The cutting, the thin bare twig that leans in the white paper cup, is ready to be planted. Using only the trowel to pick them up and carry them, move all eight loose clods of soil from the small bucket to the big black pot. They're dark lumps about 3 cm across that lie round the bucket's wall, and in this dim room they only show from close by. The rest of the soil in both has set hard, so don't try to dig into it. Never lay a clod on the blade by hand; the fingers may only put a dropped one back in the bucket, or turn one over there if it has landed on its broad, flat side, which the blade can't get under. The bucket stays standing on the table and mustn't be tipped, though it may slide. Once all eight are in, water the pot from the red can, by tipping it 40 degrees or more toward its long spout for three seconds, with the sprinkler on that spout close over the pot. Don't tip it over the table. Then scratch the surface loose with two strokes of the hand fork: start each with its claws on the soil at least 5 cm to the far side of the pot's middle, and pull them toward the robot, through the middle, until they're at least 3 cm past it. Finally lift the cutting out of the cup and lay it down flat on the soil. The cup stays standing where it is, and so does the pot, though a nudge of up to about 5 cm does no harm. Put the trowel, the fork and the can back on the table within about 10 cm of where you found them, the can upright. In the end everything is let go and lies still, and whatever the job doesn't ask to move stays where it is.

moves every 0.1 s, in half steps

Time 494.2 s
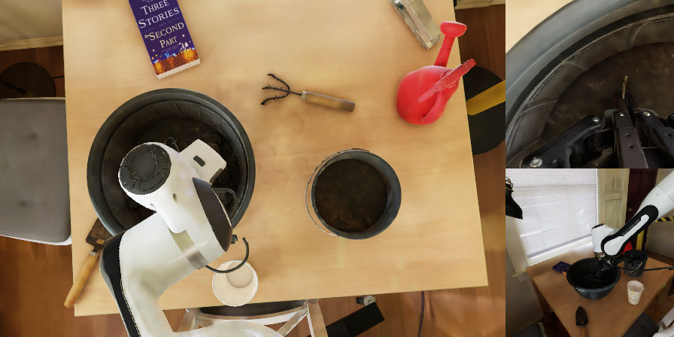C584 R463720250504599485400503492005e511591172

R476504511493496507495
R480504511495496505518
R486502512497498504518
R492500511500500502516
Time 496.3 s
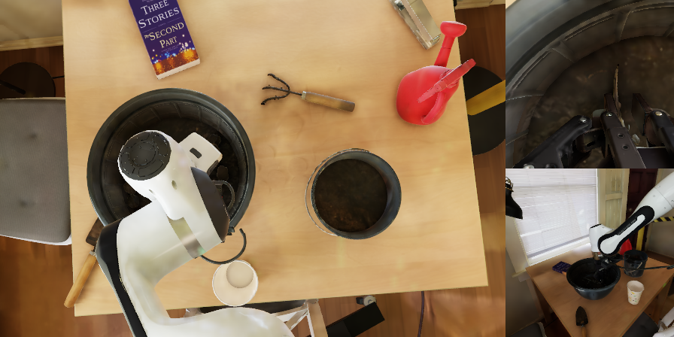C584 R460720252501598482400500490022e512594174

hold
hold
R500486500
R500470502
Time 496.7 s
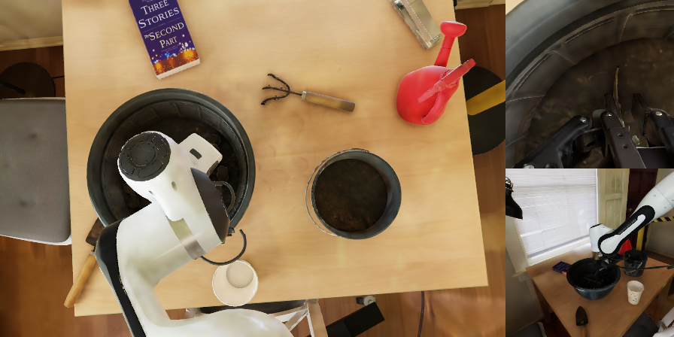C584 R460720251502598482400500490022e512593173

R499426504
R499388504502500498500
R492348515510500500500
R484324526516498502500
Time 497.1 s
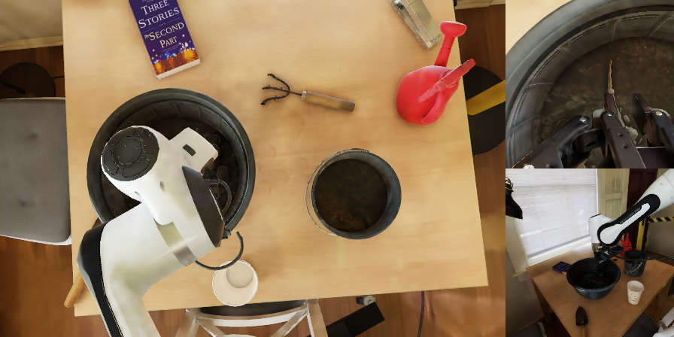C584 R460705253502599485400500491022e512587168

R480318535518498503500
R480320539520500503500
R480344541518500503500
R480366539516500502500
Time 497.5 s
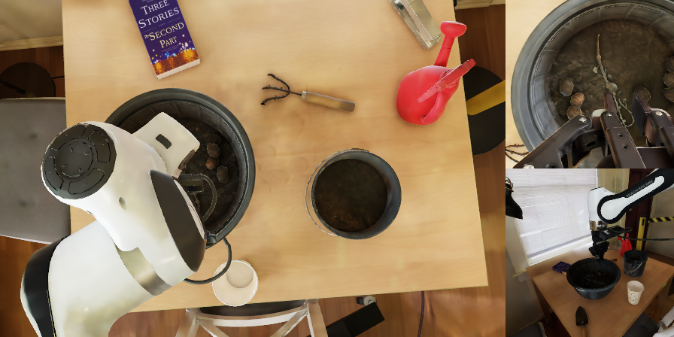C584 R457677257501600495400500491022e513579159

R483408532512500502500
R486440528508500501500
R489472521
R489490517
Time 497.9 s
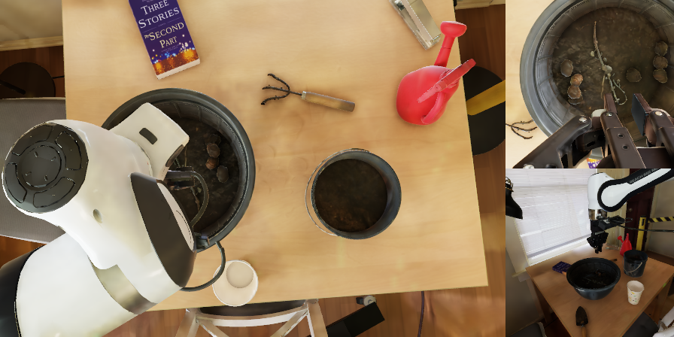C584 R457667259500600500400500490022e513576155

R492500515
R492500515
R492500515
R492500515
R492504513
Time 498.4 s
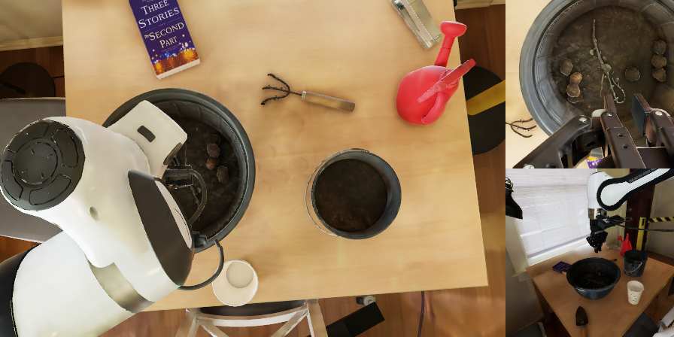C584 R456666260500600500400500490022e513577156

R494506511
R497506508
R499502506
R502500502
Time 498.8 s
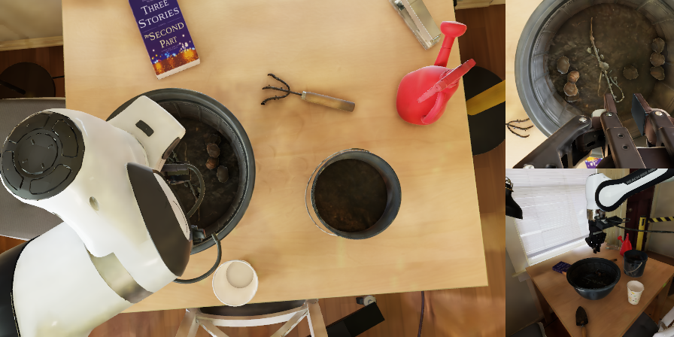C584 R455667261500600499400500490022e513578158

hold
R502498498
R502498498
R503498496
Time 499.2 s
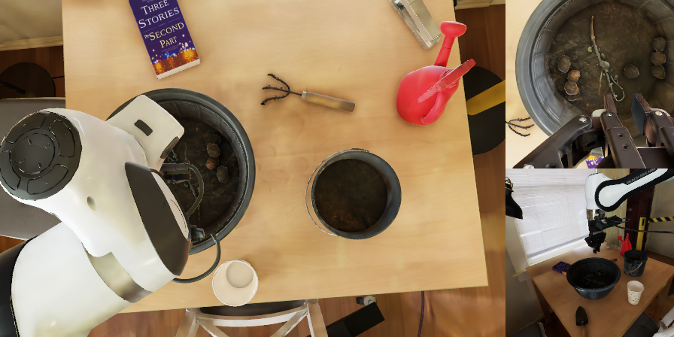C584 R455667261500600500400500490022e513578158

R503498496
R503498496
R503498496
R503498496
R503498496
R503498496
R503498496
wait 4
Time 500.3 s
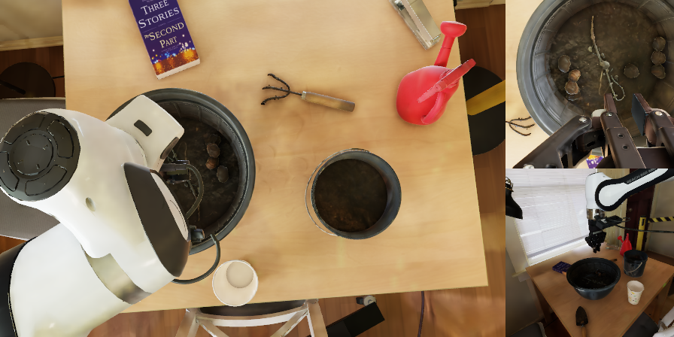C584 R455667261500600500400500490022e513578157

hold
R502504498
R506498489500500500506
R509490479500500500506
R520472450500500500523
R528456425500500502518
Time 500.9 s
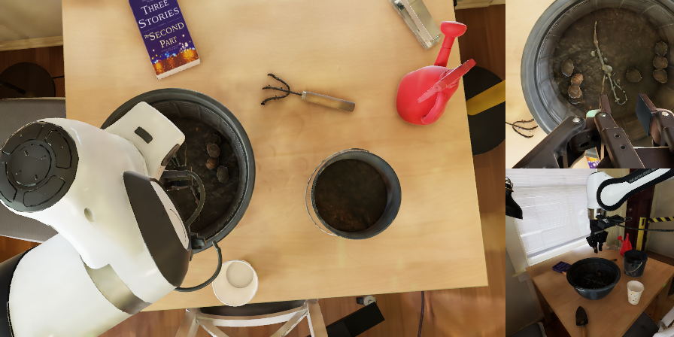C584 R457666258502600500400502490036e513575154

R536442396500500502539
R543432375499500504529
R543434377499498504534
R542442385499498504525
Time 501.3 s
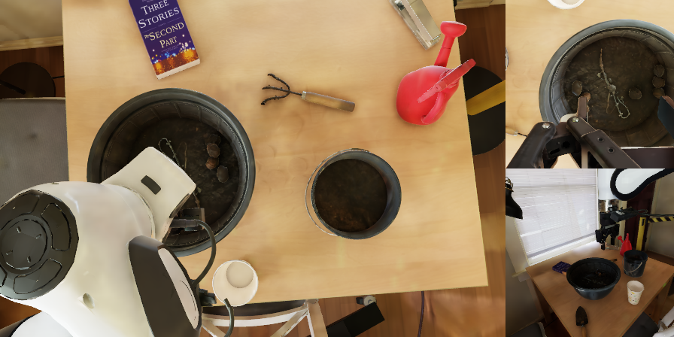C584 R462656243502600499400502492072e516568139

R531460414501498504520
R522474439501496504511
R511488465499496504500
R502496484499496506500
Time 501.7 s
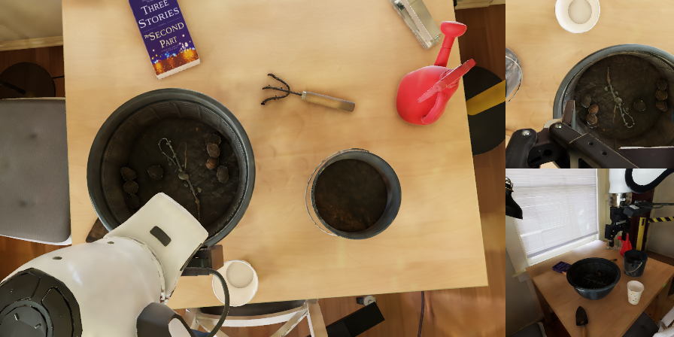C584 R466652234503600500400503492088e517564127

R496500497499496508500
R491500503499496508500
R491498507499496508500
R489496506499494508500
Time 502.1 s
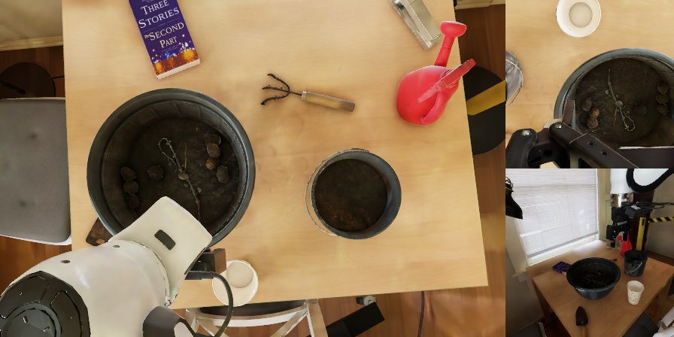C584 R466652233503600499400503492088e517564126

R491496509501496506500
R491494509
R493496509
R493496507
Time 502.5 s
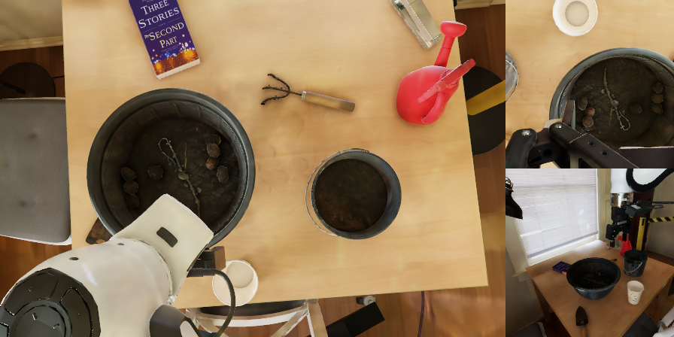C584 R466652233501600500400500491088e517564126

R495496505
R497498504
hold
hold
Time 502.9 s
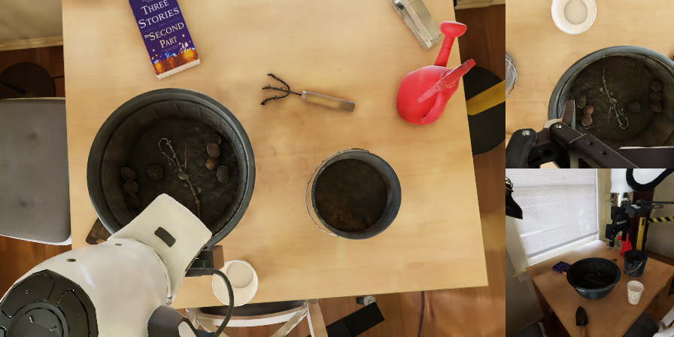C584 R465652233500600500400500490088e517564126

hold
hold
hold
hold
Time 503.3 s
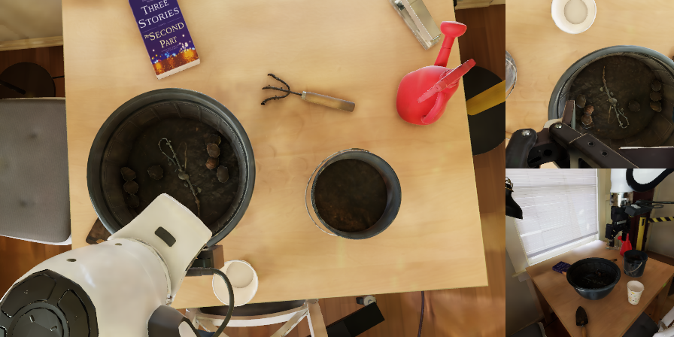C584 R465652234500600500400500491088e517564126

hold
hold
hold
hold
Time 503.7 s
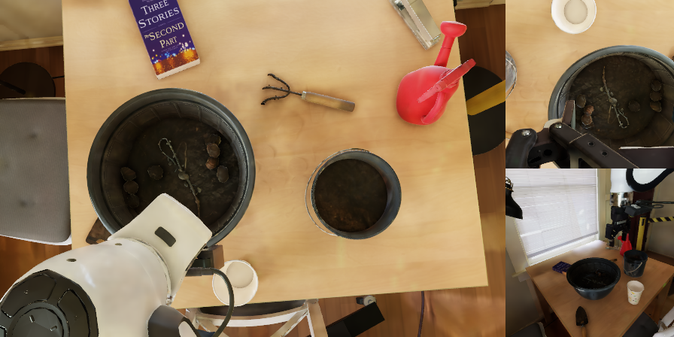C584 R465652234500600500400500491088e517564126

hold
hold
hold
hold
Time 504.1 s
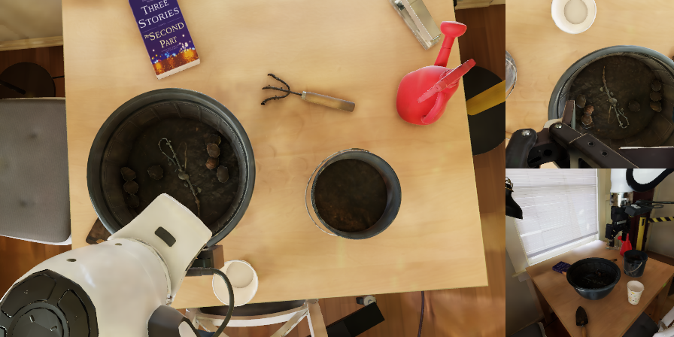C584 R465652234500600500400500491088e517564126

done
